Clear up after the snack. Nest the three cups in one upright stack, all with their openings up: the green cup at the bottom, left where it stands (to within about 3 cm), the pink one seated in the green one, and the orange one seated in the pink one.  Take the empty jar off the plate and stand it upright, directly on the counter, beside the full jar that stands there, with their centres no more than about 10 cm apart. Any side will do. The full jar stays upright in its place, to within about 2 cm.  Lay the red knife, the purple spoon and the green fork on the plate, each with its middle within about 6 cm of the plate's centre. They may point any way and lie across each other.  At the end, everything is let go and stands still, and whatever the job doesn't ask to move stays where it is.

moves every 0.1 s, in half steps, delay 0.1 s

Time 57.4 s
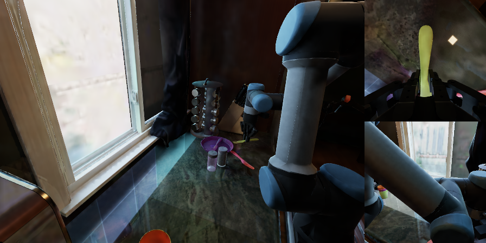C525 R591626465500600501526501403013

R429508508498544500490
R430508506500546500490
R430508504498546500490
R430510502498544500490
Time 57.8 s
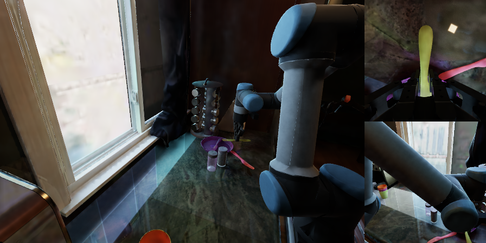C525 R578627466500600501497501400013

R430510500498542500490
R432510498498540500490
R436508498498540500490
R440508497498536500490
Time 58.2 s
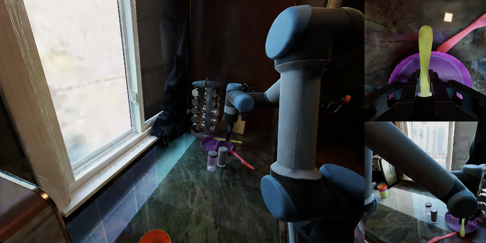C525 R565627467500600500471500404013

R446508495500534500490
R452510493498528500490
R458510494498524500490
R466508494498520500490
